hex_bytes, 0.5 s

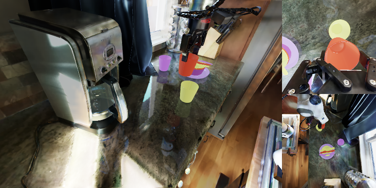R 208 224 543, -1 100 -1, -73 -1 -68, 76. Camera 420, 1 61 79, 100 -2 0

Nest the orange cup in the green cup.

8BA863A8480080080093F
